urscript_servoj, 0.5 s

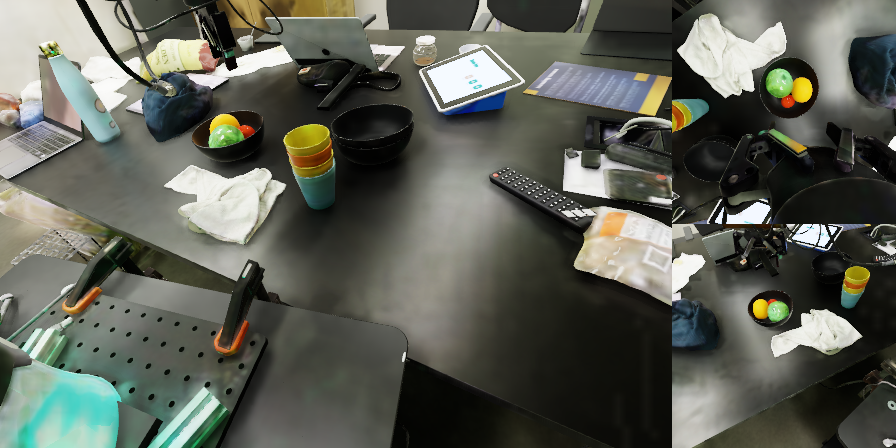R joints 25 37 -10 -96 10 133 48, 657 203 192, 2 3 -100, 61 79 4, 85. Camera 43 -297 425, 63 32 -71, 33 -94 -13
servoj([0.4435, 0.6465, -0.1798, -1.6676, 0.1778, 2.3261, 0.8370])
rq_move(1)

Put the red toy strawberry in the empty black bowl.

servoj([0.4581, 0.6308, -0.1963, -1.6664, 0.1472, 2.2788, 0.8644])
rq_move(0)
